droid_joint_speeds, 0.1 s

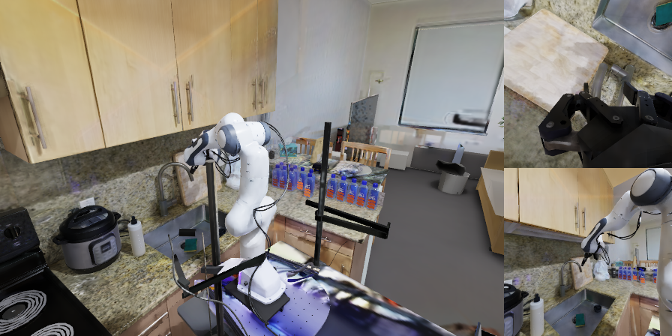R joints 2 -6 -15 -133 10 169 -55, 635 -147 328, 65 -11 -75, -38 80 -46, 64. Camera -667 680 883, 66 -67 -34, -71 -70 0

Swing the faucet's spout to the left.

[0.16, 0.43, -0.09, 0.21, 0.57, 0.16, -0.40, 0.36]
